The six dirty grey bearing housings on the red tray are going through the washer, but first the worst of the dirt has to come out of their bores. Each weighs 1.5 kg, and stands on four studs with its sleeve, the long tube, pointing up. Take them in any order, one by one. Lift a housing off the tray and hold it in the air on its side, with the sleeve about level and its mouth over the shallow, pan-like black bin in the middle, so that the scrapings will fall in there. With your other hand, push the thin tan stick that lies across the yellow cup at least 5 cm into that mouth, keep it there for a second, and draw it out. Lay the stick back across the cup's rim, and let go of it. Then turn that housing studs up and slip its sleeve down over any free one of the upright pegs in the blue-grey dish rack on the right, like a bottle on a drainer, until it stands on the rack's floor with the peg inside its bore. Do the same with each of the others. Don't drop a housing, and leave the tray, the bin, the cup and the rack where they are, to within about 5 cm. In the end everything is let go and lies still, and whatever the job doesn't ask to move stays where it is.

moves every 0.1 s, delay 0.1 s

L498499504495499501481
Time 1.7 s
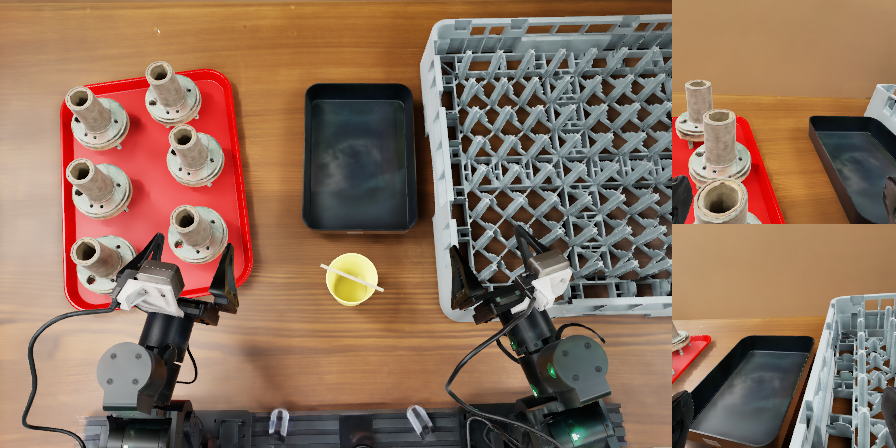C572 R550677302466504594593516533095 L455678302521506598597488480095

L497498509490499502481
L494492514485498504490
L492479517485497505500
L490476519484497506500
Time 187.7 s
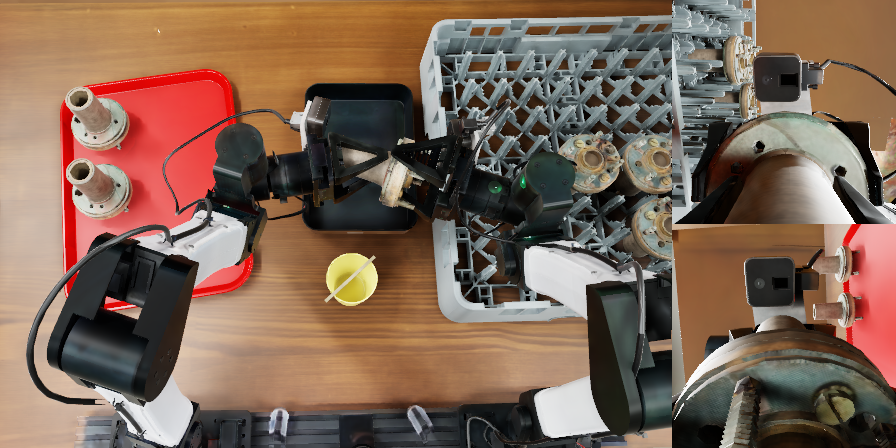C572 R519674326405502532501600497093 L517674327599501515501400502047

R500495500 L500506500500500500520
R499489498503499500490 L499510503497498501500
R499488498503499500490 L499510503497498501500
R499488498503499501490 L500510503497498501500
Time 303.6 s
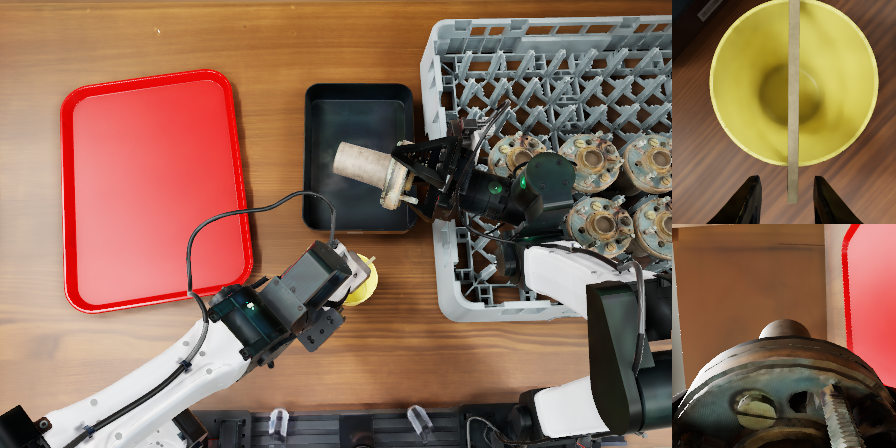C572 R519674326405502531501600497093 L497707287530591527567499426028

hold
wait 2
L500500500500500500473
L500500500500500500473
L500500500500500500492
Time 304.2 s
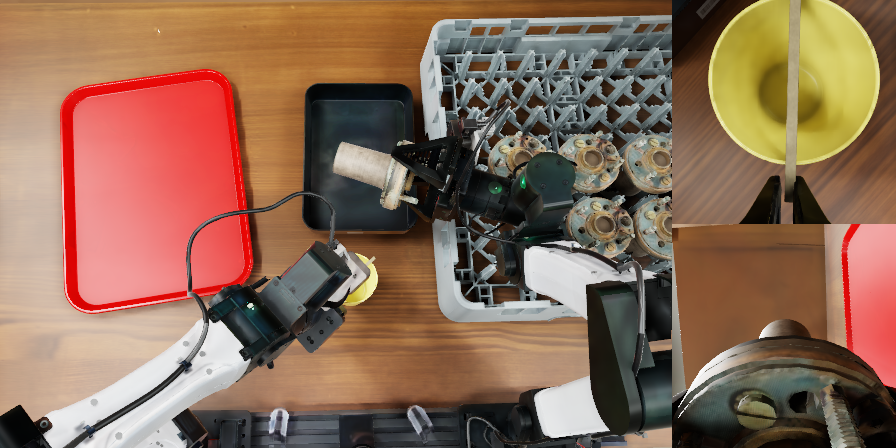C572 R519674326405502531501600497093 L497707287530592526567499426006

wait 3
L500490500502500498498
L500481499505500495498
L497470503508502493498
L493464506509504492498
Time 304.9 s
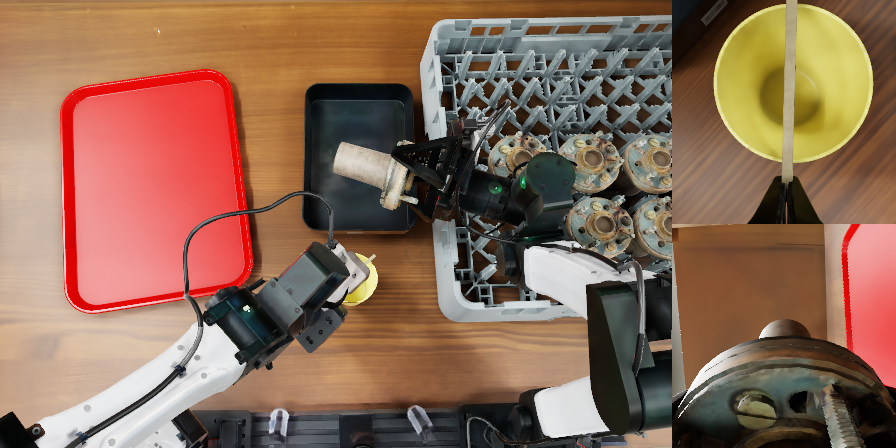C572 R519674326405502531501600497093 L497704287533590529567499426004

L484470515507509497498
L479476523506514500498
L481477526507518501498
L485473529508522501498
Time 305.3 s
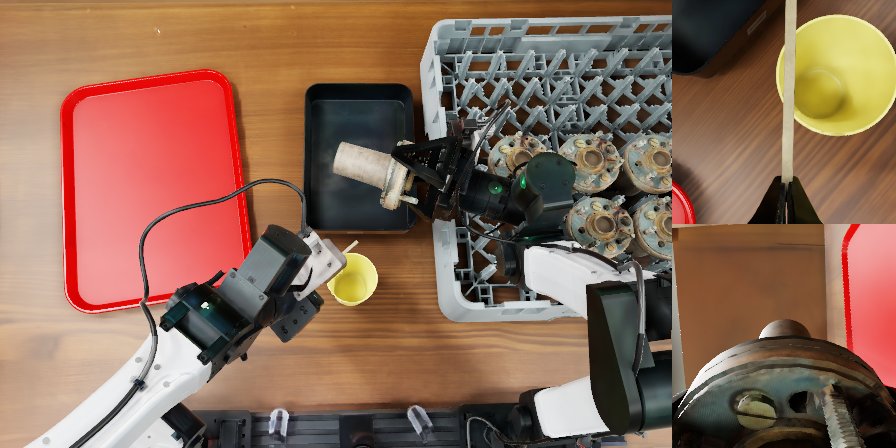C572 R519674326405502531501600497093 L489699292535588532565502424004

L484474529507524502498
L484475530508524502498
L484475531509526501498
L484475532509527502498
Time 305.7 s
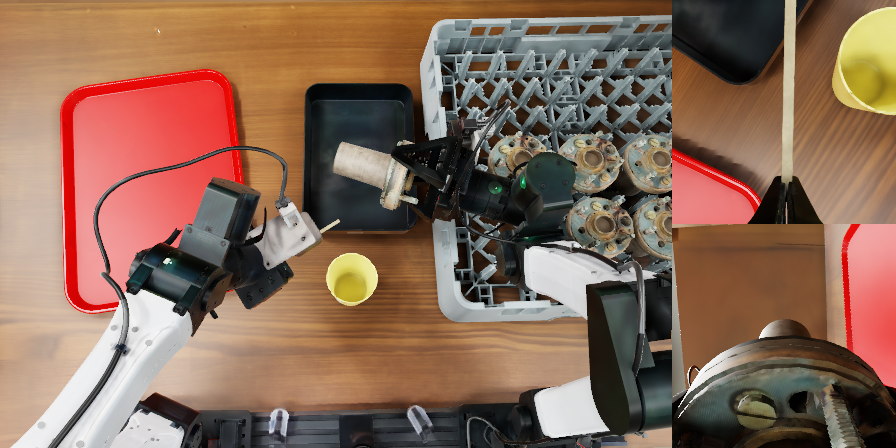C572 R519674326405502531501600497093 L480694301537589528551506414004

L487476529509525501498
L488475531510526502498
L487475534510527502498
L492479529509522501498
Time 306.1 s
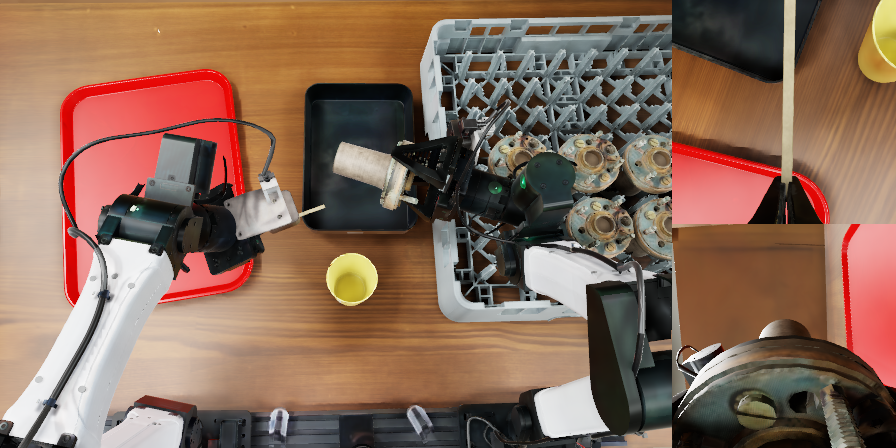C572 R519674326405502531501600497093 L473690310539589523532510406004

L494479531510523501498
L495477533510524500498
L497480530510519500498
L502481530510521499498
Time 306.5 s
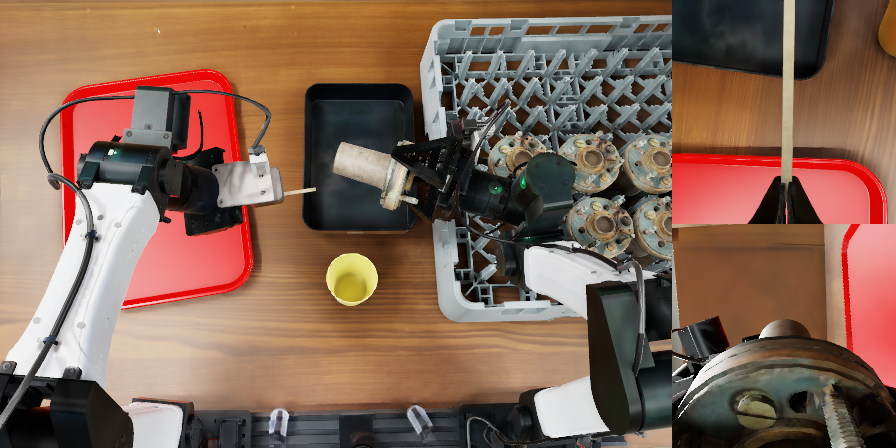C572 R519674326405502531501600497093 L469686320541589520513516402004

L507481529509522499498
L507482529509518499498
L508485524508517499498
L509485521507516499498
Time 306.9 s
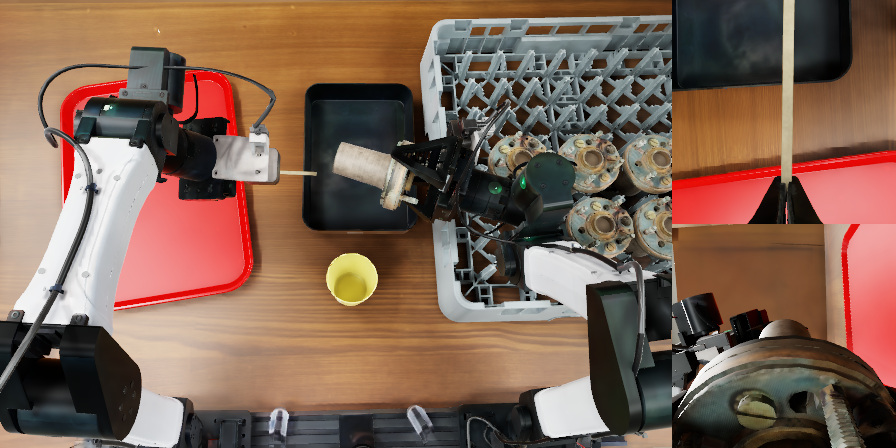C572 R519674326405502531501600497093 L470683328544588518494522403004

L510486521507515498498
L511488518506513498498
L510489513505510498498
L510489511505509498498
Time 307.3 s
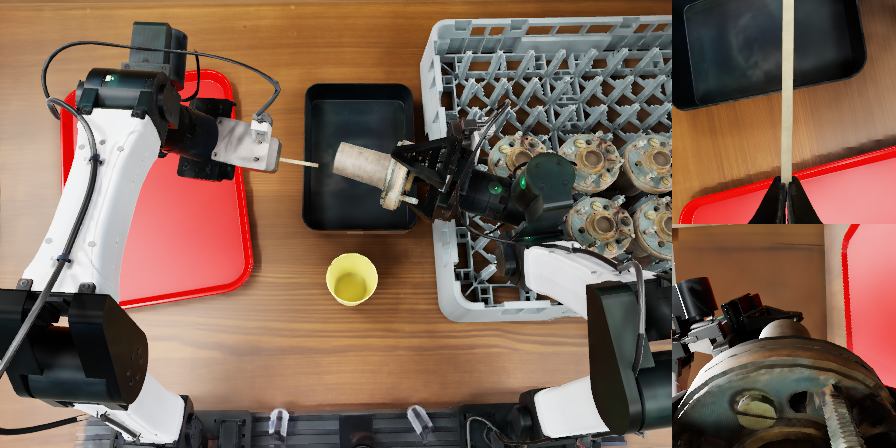C572 R519674326405502531501600497093 L471681334546588516482527405004

L509489510504508498498
L510490510503508498498
L510490511503508498498
L510491510503508498498
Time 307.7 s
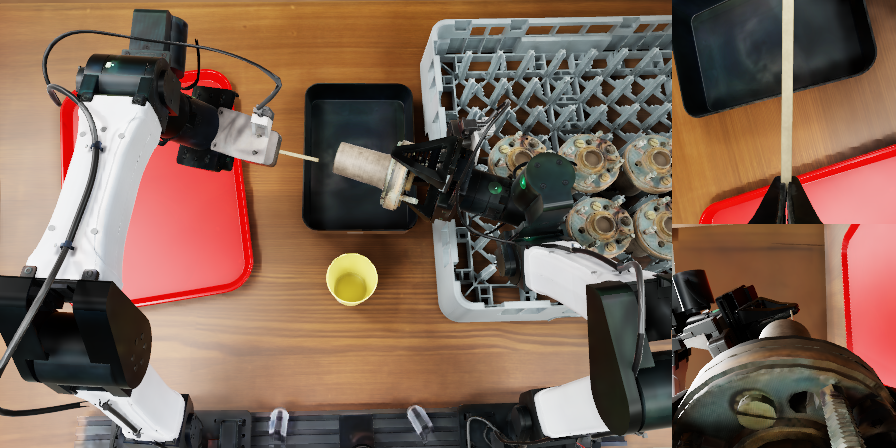C572 R519674326405502531501600497093 L472680336546587515476529407004

L510491508503506498498
L510492505502505498498
L509493502501504498498
L509493502501503498498
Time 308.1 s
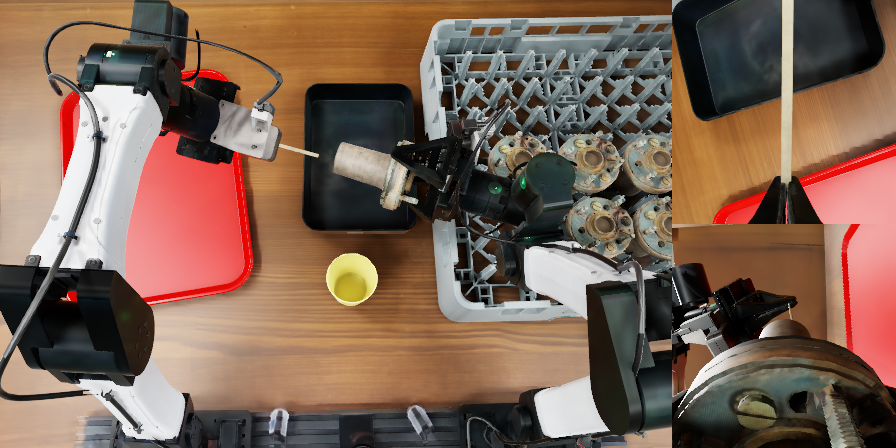C572 R519674326405502531501600497093 L472679339547587515472531409004

L509494502501503497498
L509494502501502497498
L508495501501502498498
L505497500
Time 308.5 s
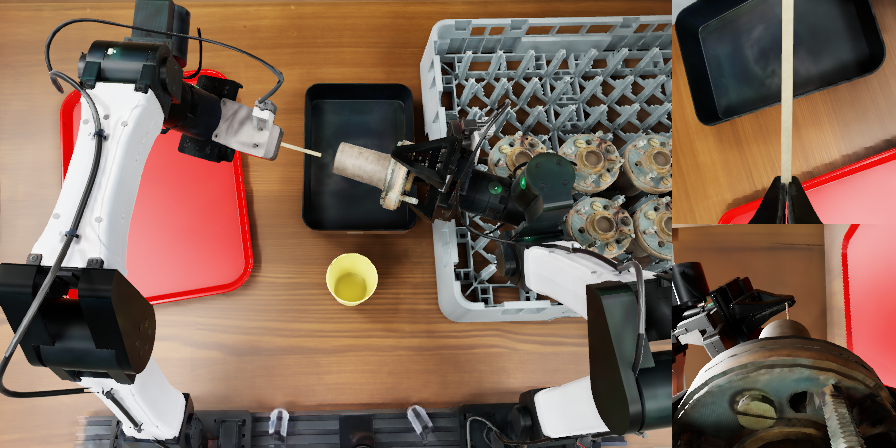C572 R519674326405502531501600497093 L473678339548586515471532410004

L502498500
hold
hold
hold
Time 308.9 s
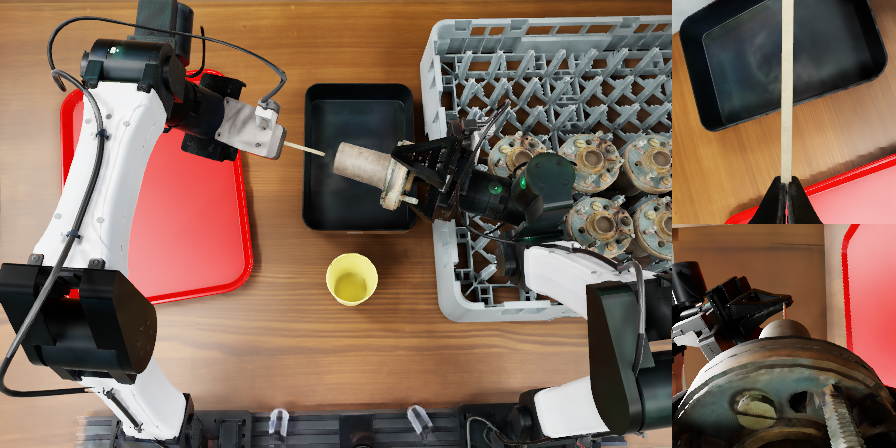C572 R519674326405502531501600497093 L474677339549586515471532410004

hold
L507501498
L514501496
L526501491
L529501489
L521502488498496501498
L514499489499495501498
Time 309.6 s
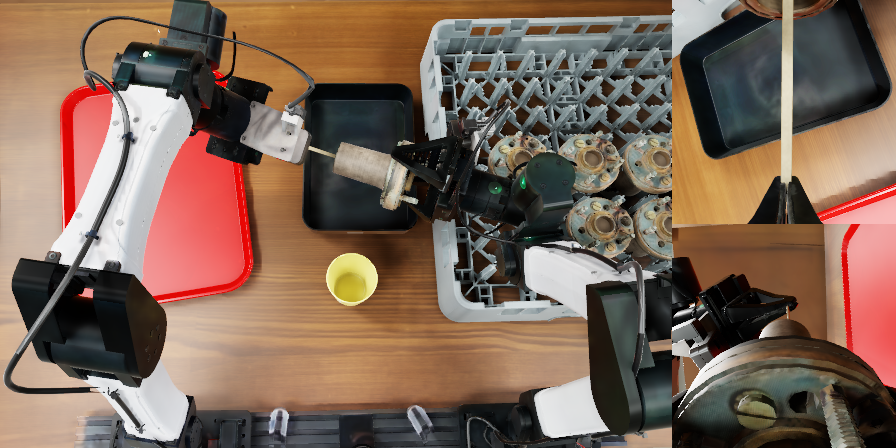C572 R519674326405502531501600497093 L484679337550586513468532411004

L511496490500495501498
L511494490501496501498
L510494491501496502498
L506494492501496502498
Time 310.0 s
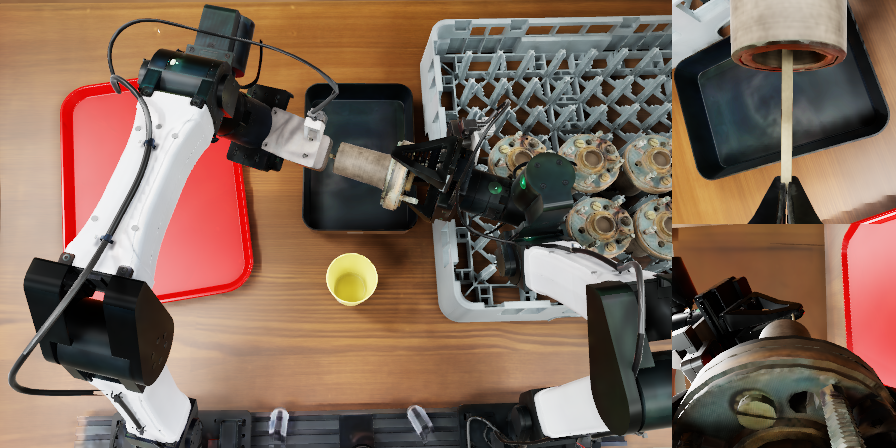C572 R519674326405502531501600497093 L489679335550586511468531410004

L504495493502496502498
L503495494502496501498
L503495493502496501498
L503495493502496501498
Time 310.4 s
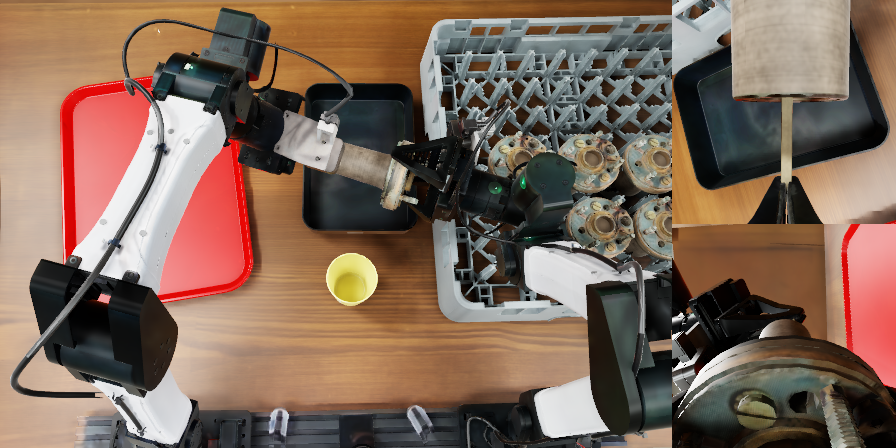C572 R519674326405502531501600497093 L493679334550586511469530410004

L502494493502497502498
L499494494502497502498
L497494496502497502498
L495494496502496501498
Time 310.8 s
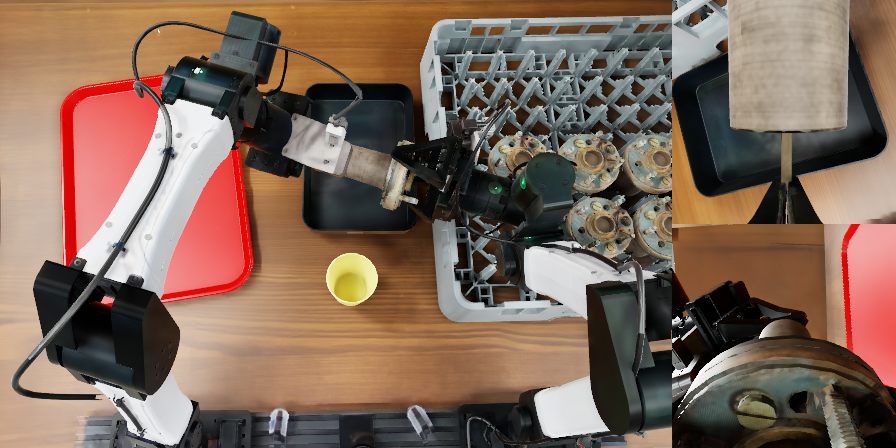C572 R519674326405502531501600497093 L495679333550586511469530410004

L495494496502497501498
L496494496502497501498
L496494496503497501498
L496494497502498501498
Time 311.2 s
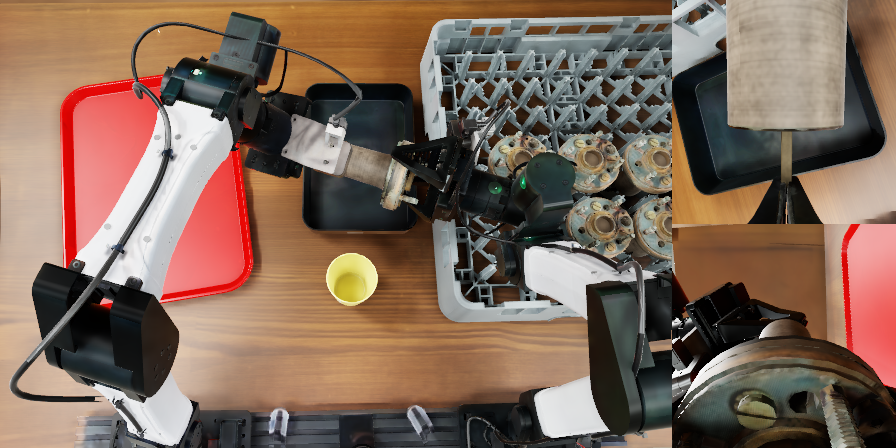C572 R519674326405502531501600497093 L494679333549586512470530410004

L497497498
hold
L499502499
L500502499
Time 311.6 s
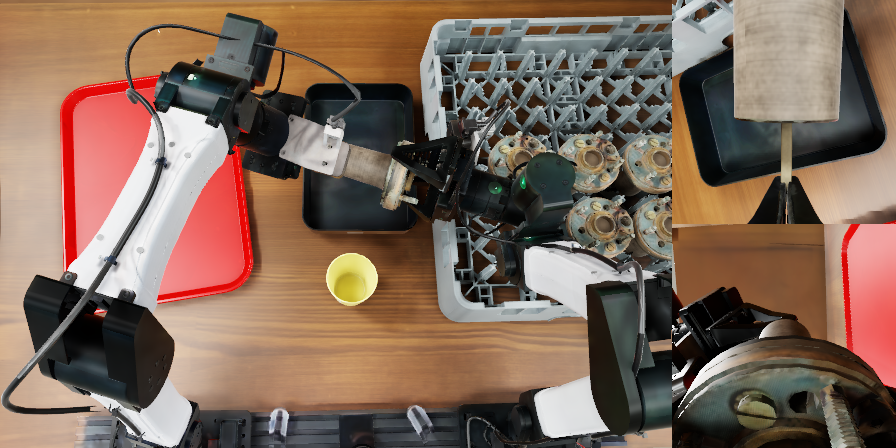C572 R519674326405502531501600497093 L494677333549586515471532410004

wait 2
L491501502
L482501506
L470501510
L460499517
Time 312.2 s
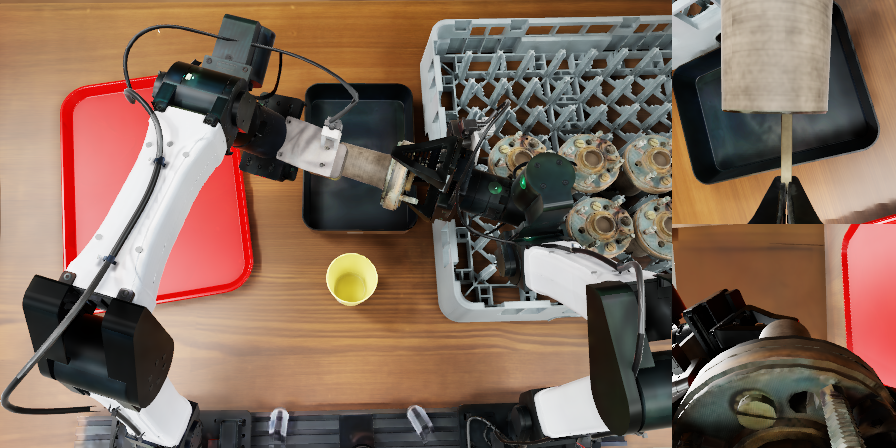C572 R519674326405502531501600497093 L491678332548587513471530409004

L460498519502501498498
L463499517503500498498
L463503511501498497498
L471508495497491497498
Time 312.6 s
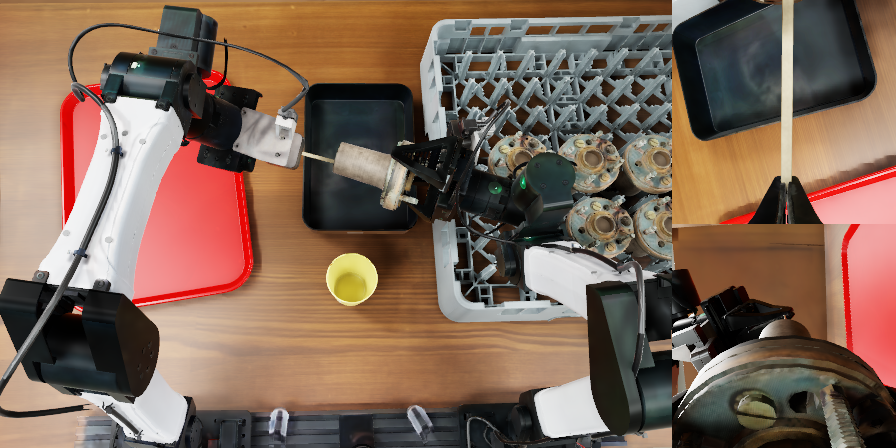C572 R519674326405502531501600497093 L477677335546587516474530408004

L479512481494485496498
L488512469493480496498
L490505467494476496498
L495506466493474496498
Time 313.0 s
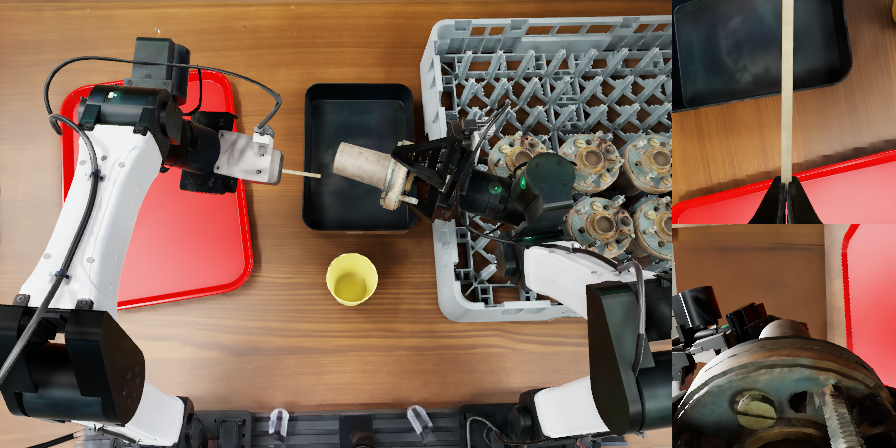C572 R519674326405502531501600497093 L472682327546587516487525404004

L500510466492474497498
L502510476493480498498
L509510477493480497498
L515512477494478496498
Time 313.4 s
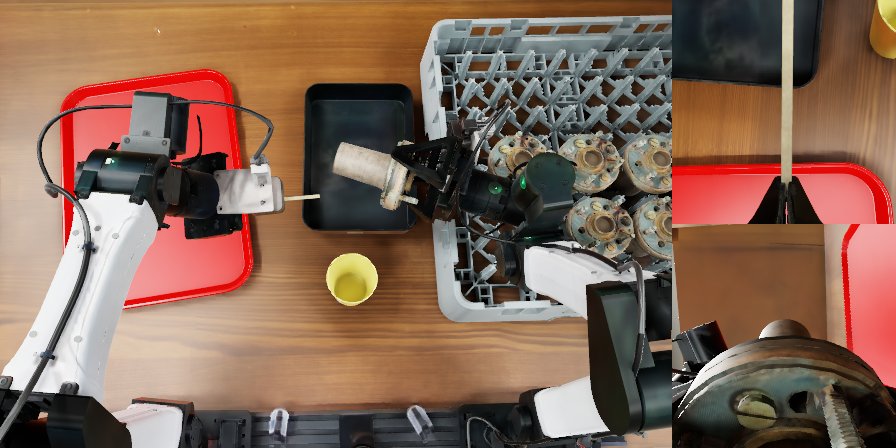C572 R519674326405502531501600497093 L471685316544587522510519402004

L512510480494481496498
L514509480494480496498
L517512480494479496498
L519513477493481496498
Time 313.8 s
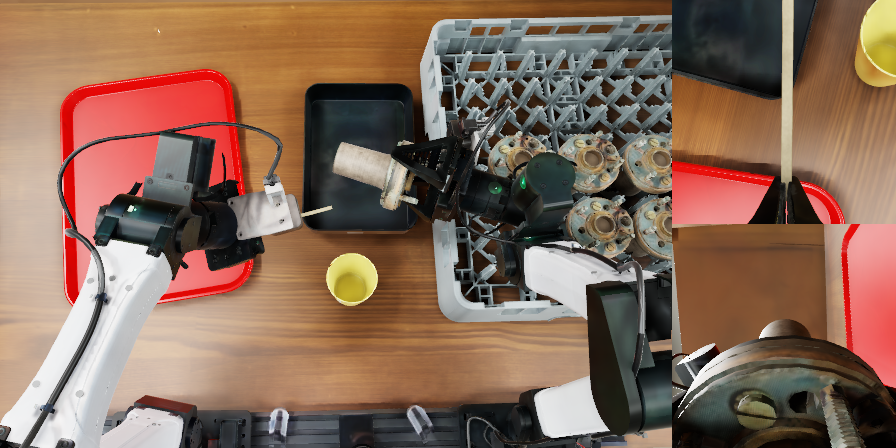C572 R519674326405502531501600497093 L477688308543587525527515405004

L519512477493479496498
L521513478494478497498
L522514476493478497498
L519514480494478497498
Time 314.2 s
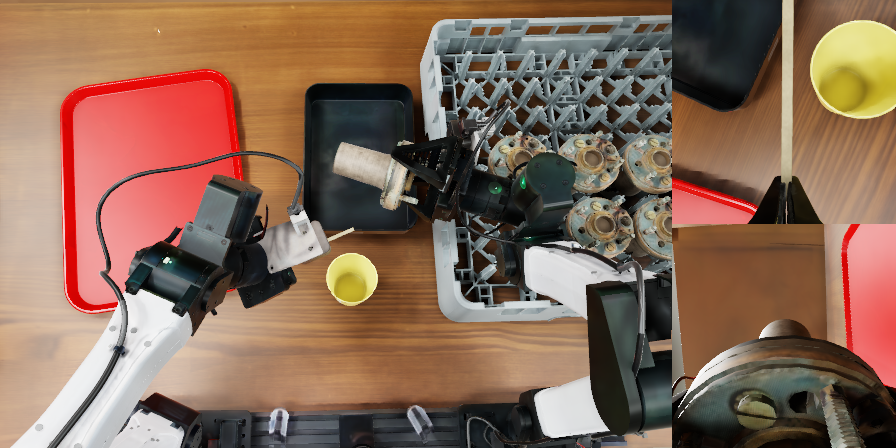C572 R519674326405502531501600497093 L486692298542586527540508409004

L515512485495479497498
L511510488496481498498
L509508492497483499498
L507506495498485499498
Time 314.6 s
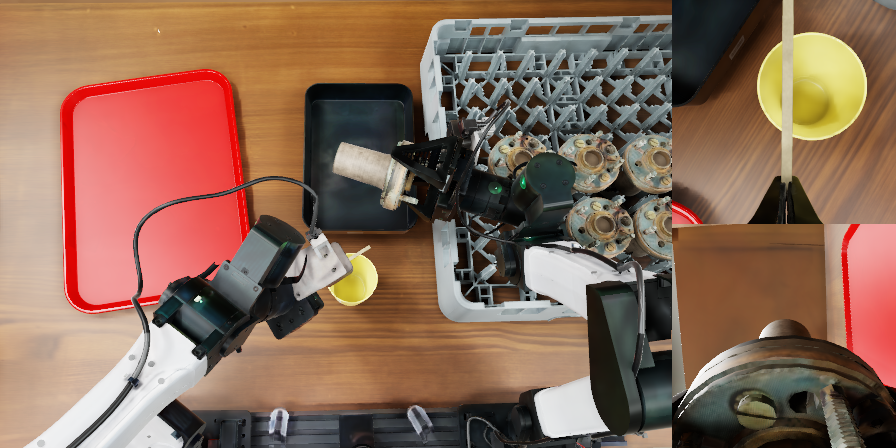C572 R519674326405502531501600497093 L493696290541587528553502415004

L504504499499488499498
L503503500499490500498
L503502501500492500498
L504503500500493500498
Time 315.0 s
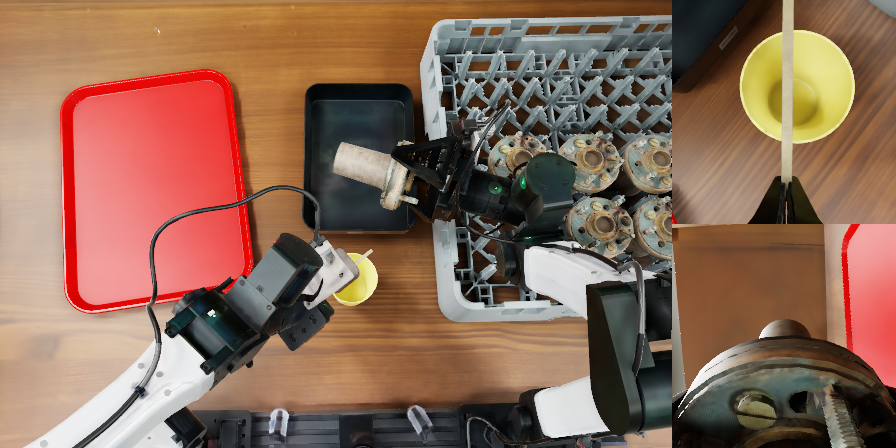C572 R519674326405502531501600497093 L495698287539587530561499421004

L504504500500494500498
L505504499500494500498
L504503500501495500498
L502503502501496500498
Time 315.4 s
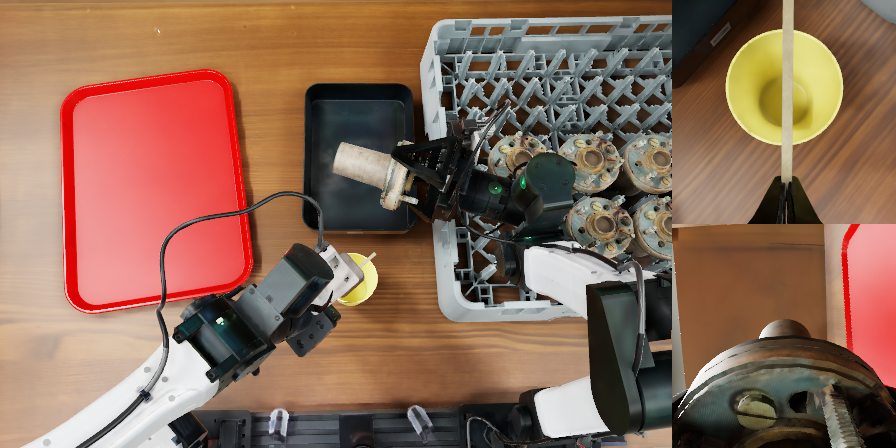C572 R519674326405502531501600497093 L497698285539587530564498423004

L500502504501496501498
L499501505501497501498
L500500505
L500500505
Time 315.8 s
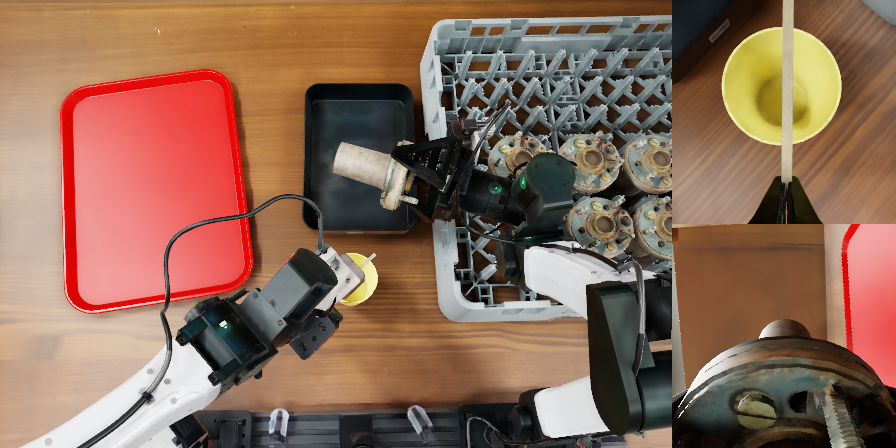C572 R519674326405502531501600497093 L497699285538587531566498425004

L500500505
L500500504
L501500504
L501500503
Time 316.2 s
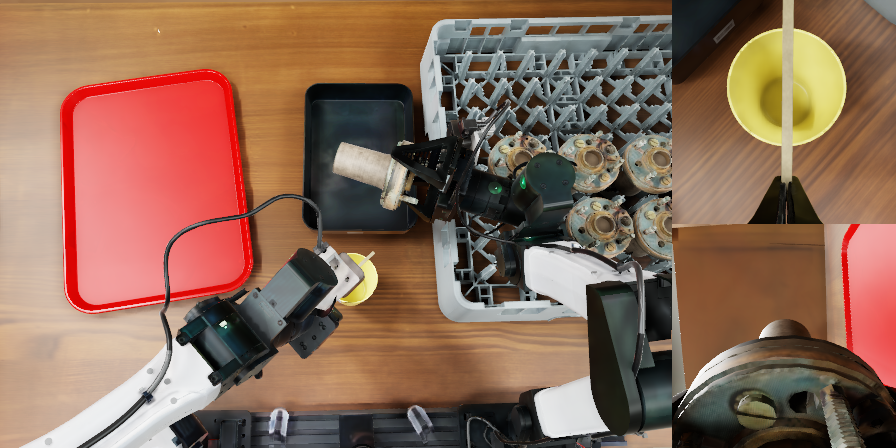C572 R519674326405502531501600497093 L497699286537587532567499426004

L501500502
L501498502
L501498501
L501498501
L501498501
L501498501
L501498501
L501498501
L501498501
L502504501499500501498
L502508501498500502498
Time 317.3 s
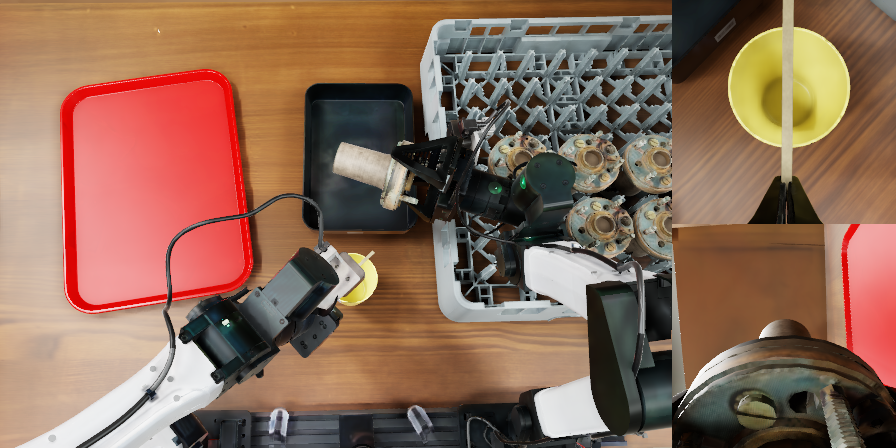C572 R519674326405502531501600497093 L497700286536588532567499426004

L502510501498500503498
L502509501498500502498
L502508501498500502498
L501508500498500502498
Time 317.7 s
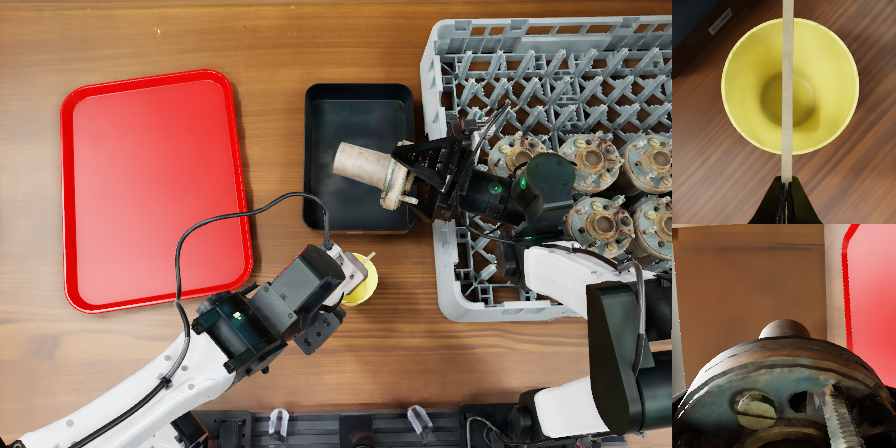C572 R519674326405502531501600497093 L497703286534589530567499426004

L501508500497500502498
L502507500497501503498
L502505500498501502498
L501502500
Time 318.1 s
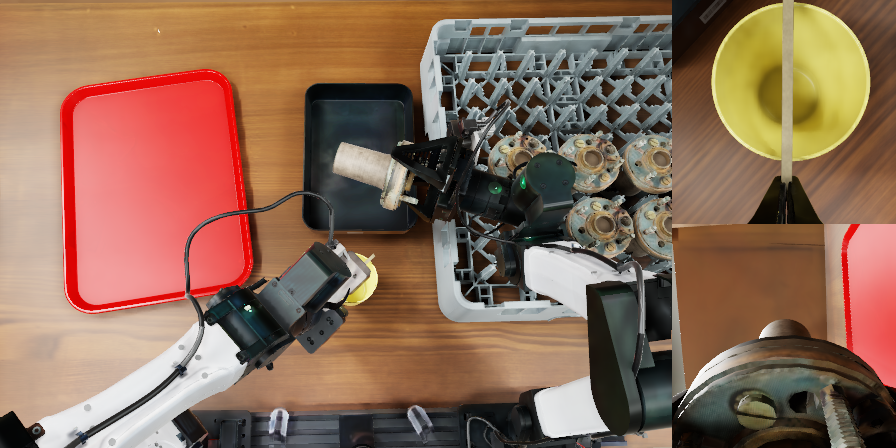C572 R519674326405502531501600497093 L497706286531591527567499426004

hold
hold
hold
L501500499500501500520
L501500499500501500520
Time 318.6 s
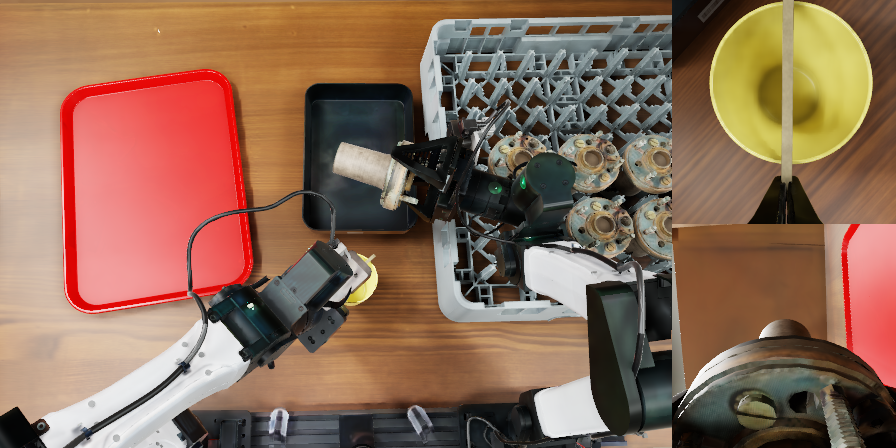C572 R519674326405502531501600497093 L497706287530591527567499426006

L501500499500500500513
hold
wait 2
L498494497
L495487495
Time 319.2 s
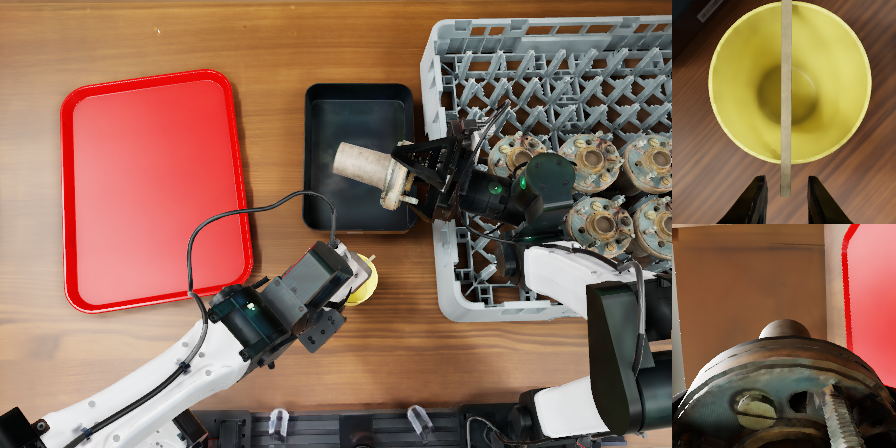C572 R519674325405502531501600497093 L497706286530592526567499426022

R504499499502501495490 L485476496500500500540
R507499498504503491490 L478466498501500498540
R506494499508502492490 L482469501502500497533
R509485501516502490490 L478474507502501497515
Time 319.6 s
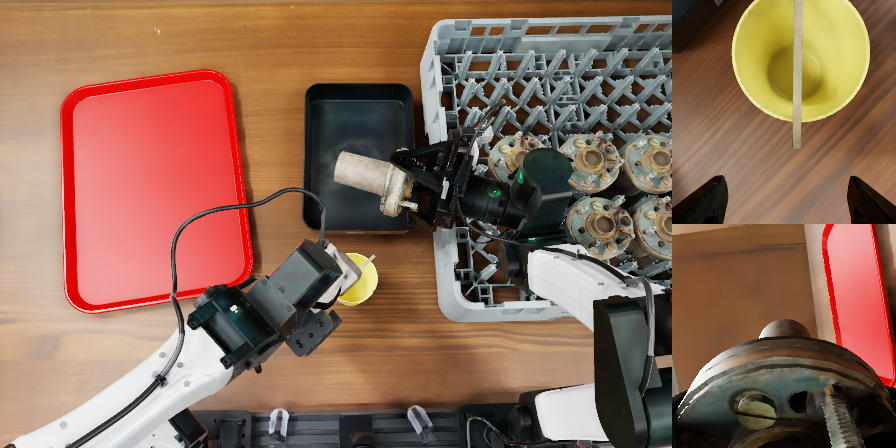C572 R520677324406509532506599489093 L492700285528592526568500426064

R510485501516501487490 L472479509500502498508
R510484501517499486490 L469479510
R509475504522497484490 L470476511502504497500
R509467504524495483490 L470476510502505497500
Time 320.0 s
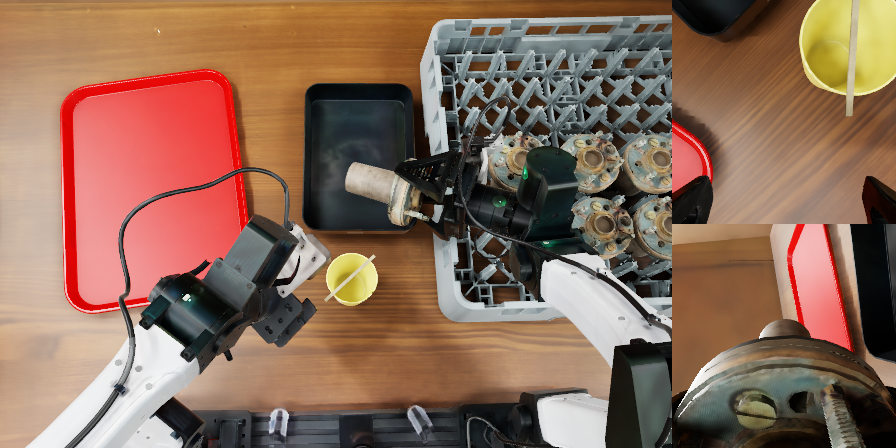C572 R524682322411525537522597487093 L482693289527593526570500429075

R505463504524493487490 L478481506502505498500
R504462503524490487490 L485484504502506498500
R504464500521488485490 L488487502501506498500
R507466498520487483490 L492491501500504497500
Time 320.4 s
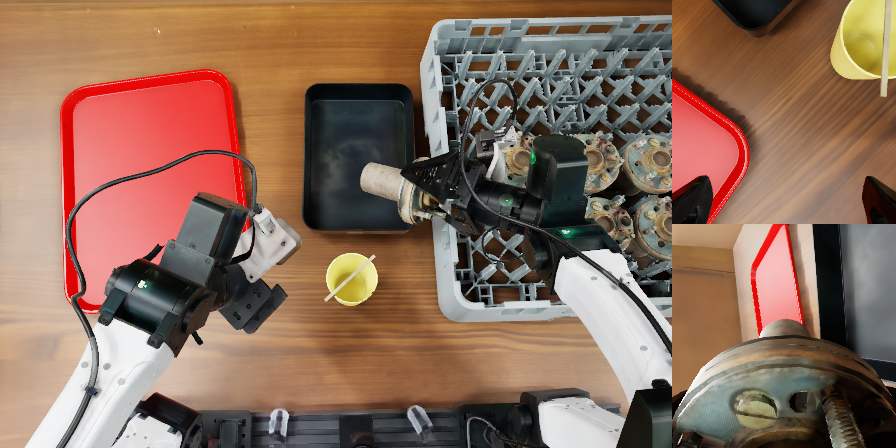C572 R529682322419543540544590493093 L474688292528592527569500428075

R507464499521485482490 L497494499500504497500
R507463501520484483490 L500498496499503498500
R507462502519484484490 L500498496
R507464502518483485490 L500499497
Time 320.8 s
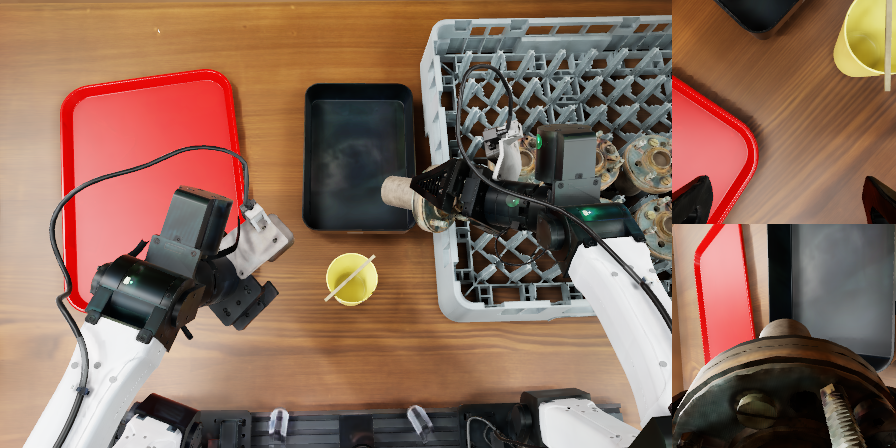C572 R535683320431563536568574501093 L473686293529592527567500426075

R508468501515483485490 L500499497
R509471500513483485490 L500499498
R509475500511483485490 L500499498
R511479501509483485490
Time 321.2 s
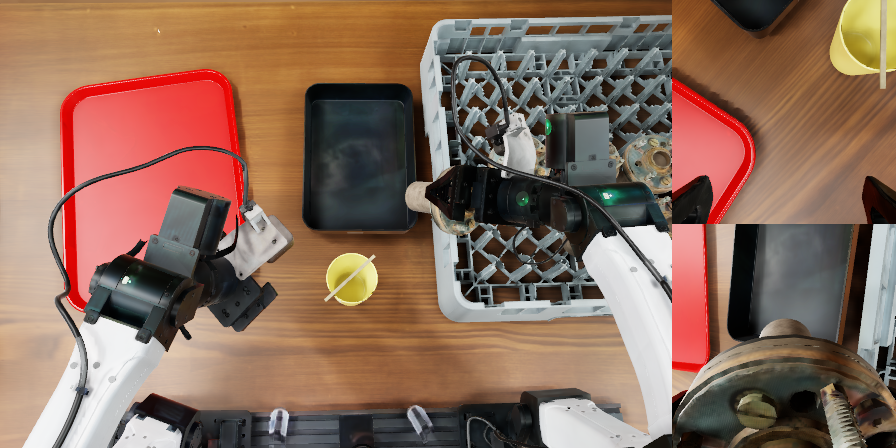C572 R541680318445577533583553514093 L473686292530592526567499425075

R512482501507483485490
R514487501504483485490
R516491502502483485490
R518496502500483484490
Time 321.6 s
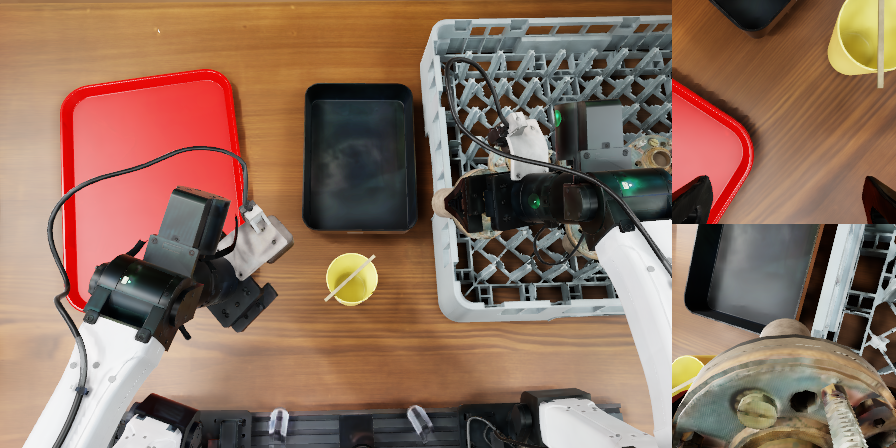C572 R548677315460586530590533528093 L473686292531592525567498425075

R520499501499483483490
R521500500498482483490
R523501499497482483490
R525502499496482483490
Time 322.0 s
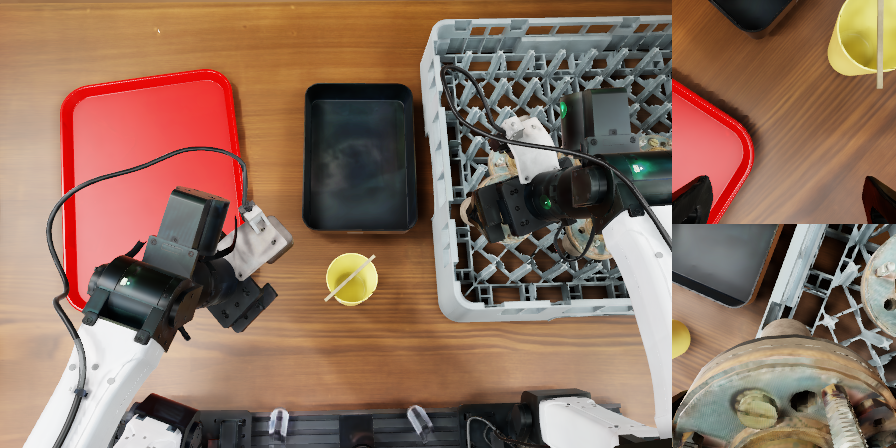C572 R556678313474594524590514541093 L473686292531592526567498425075

R525503498495482483490
R518503499495486487490
R516503499494487489490
R515503499493489491490
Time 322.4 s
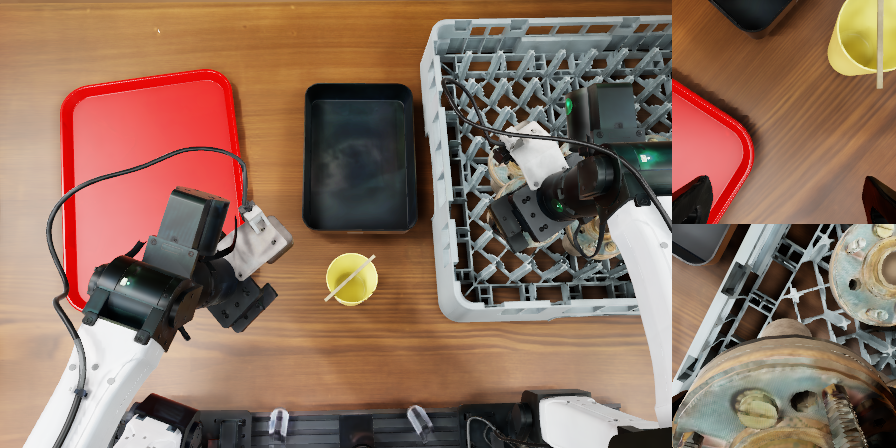C572 R563678312487597520584500554093 L473686292531592526567498425075

R515503498493490491490
R515503499493491491490
R512503499493493493490
R512503498493494493490
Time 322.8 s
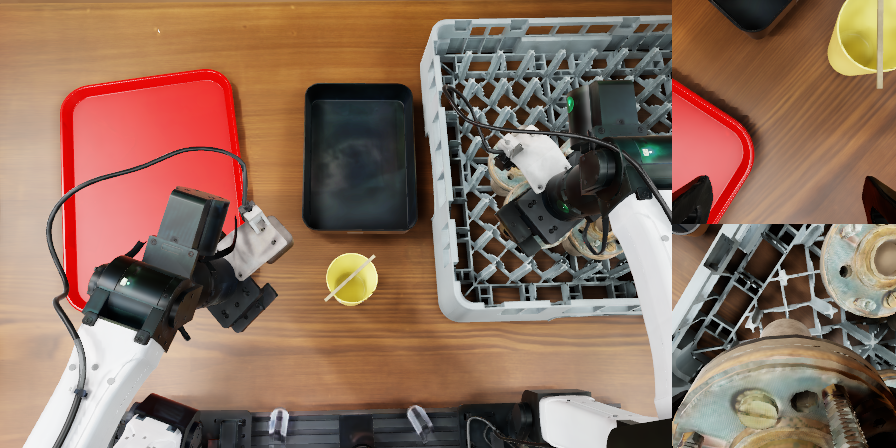C572 R566679311493598517579495562093 L473686292531592526567498425075

R512503498493494493490
R513503497493494493490
R513503497493495493490
R511503498493496494490
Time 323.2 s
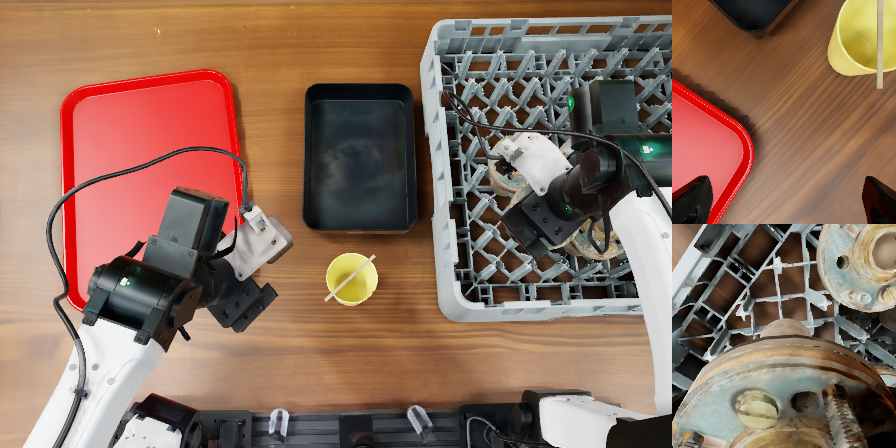C572 R568679311497599516575492566093 L473686292531592526567498425075

R509503498493498495490
R507502498493499496490
R506502499494499497490
R506502499494499497490
